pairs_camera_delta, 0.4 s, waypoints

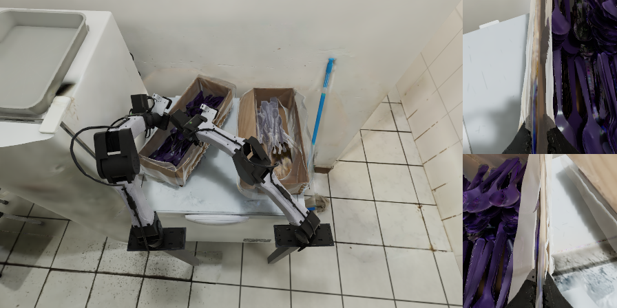R -90 -124 1073, 29 -29 91, 90 41 -16, 6. L -282 -162 1101, 31 -21 93, 90 39 -22, 10. Camera 1021, -2 -48 -88

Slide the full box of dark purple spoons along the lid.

R: position x=-2 y=-3 z=+4 rotation rx=+0.2 ry=-0.1 rz=-2.2 grip=-6 | L: position x=-6 y=+1 z=-4 rotation rx=-0.3 ry=-0.1 rz=-1.9 grip=-10
